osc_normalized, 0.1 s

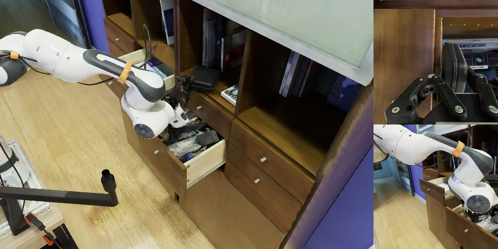R 726 -329 374, 92 38 -9, 9 3 100, 46. Camera 102 -1038 1056, 47 55 -69, 76 -64 0

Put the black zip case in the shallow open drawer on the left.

[-0.012, 0.001, 0.044, 0.000, 0.000, 0.000, 0.86]
